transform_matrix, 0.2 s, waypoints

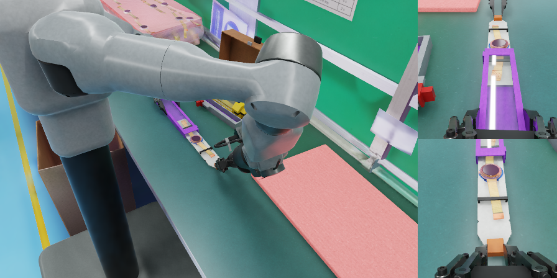R 352 -128 19, 0 67 -74, 100 0 0, 22. L 350 211 15, 1 -84 -54, -100 -1 0, 56. Camera -64 -776 793, 38 65 -66, 87 -50 0
right matrix: 0.000 1.000 0.001 0.352 0.745 0.000 0.668 -0.128 0.668 0.001 -0.745 0.019; gripper: 0.022
left matrix: 0.000 -1.000 0.007 0.350 -0.540 -0.006 -0.841 0.211 0.841 -0.003 -0.540 0.015; gripper: 0.056

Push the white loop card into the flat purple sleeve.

right matrix: -0.006 1.000 0.000 0.351 0.738 0.005 0.674 -0.087 0.674 0.004 -0.738 0.021; gripper: 0.007
left matrix: 0.000 -1.000 0.006 0.349 -0.540 -0.005 -0.842 0.211 0.842 -0.003 -0.540 0.015; gripper: 0.041
